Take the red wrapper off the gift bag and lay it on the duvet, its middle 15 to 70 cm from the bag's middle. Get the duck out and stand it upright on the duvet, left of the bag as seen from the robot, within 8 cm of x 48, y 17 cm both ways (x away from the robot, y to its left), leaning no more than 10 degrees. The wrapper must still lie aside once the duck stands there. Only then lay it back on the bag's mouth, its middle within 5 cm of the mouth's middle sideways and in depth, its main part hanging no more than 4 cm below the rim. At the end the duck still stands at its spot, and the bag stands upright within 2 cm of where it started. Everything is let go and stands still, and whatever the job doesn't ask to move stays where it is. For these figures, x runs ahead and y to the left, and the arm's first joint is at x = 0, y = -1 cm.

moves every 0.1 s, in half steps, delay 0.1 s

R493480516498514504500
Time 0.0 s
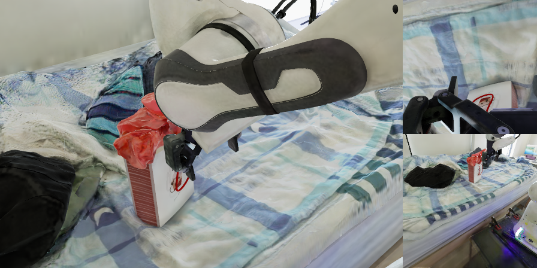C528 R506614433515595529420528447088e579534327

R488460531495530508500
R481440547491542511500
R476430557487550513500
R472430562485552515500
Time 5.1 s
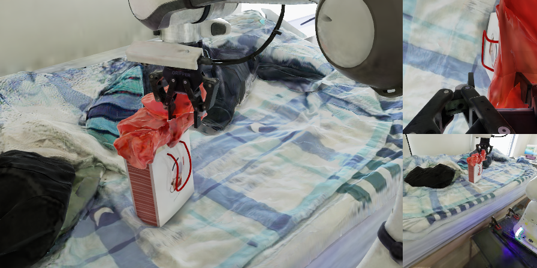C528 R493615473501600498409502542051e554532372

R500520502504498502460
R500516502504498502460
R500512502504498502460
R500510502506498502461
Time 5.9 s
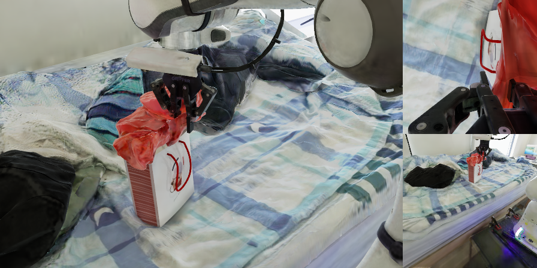C528 R492618473501600499409501542023e554532372

R504496494
R504494496
R504496498
R502498500
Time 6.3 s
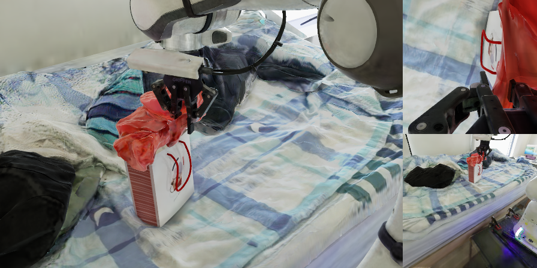C528 R493617473500600500409500541023e554531371

hold
hold
hold
hold
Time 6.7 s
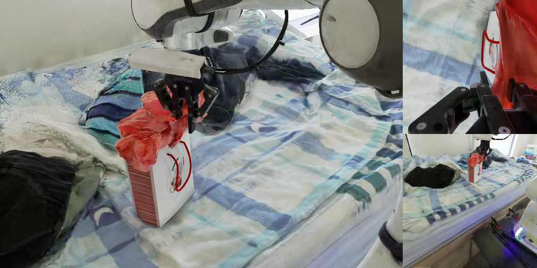C528 R493617473500600500409500541023e554531370

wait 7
R498468502
R498432502
R517408509
R539392511
R567418516
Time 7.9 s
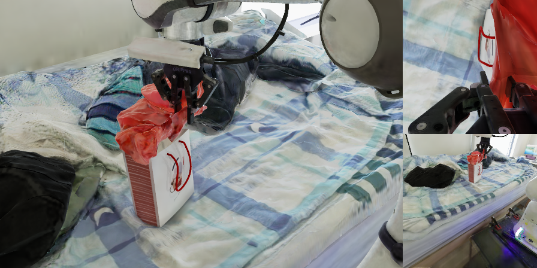C528 R494609475499600502409498541023e555531370

R585448521
R591478524
R593494524494500496490
R593500522494500498490
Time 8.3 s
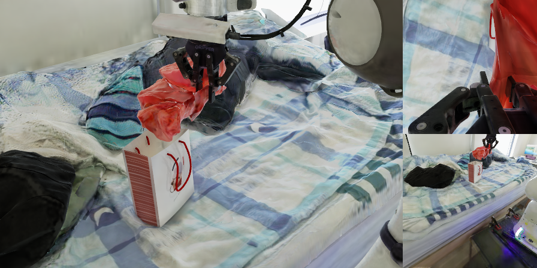C528 R505603480499600502409498541023e557531369

R593504520
R569504510
R569506512
R569508514
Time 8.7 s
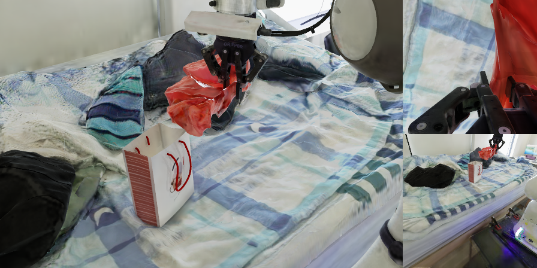C528 R518604485499600502409498541023e558531370

R581508519
R567508514
R569510518
R571512521
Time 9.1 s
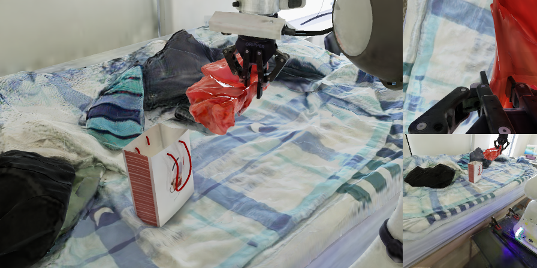C528 R529605488499600501409499541023e560531371

R576514527
R580528529
R578542533
R558542526
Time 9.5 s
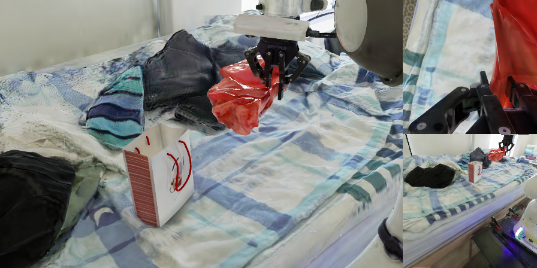C528 R541608492499600500409500541022e561531373

R543560519
R531572514
R521570509
R514580503
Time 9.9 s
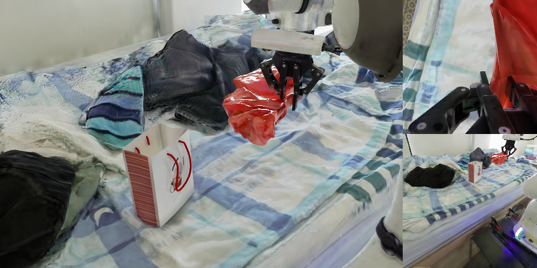C528 R549618496500600500409500541022e561532377

R508584501
R504592498
R502570496
R500572496
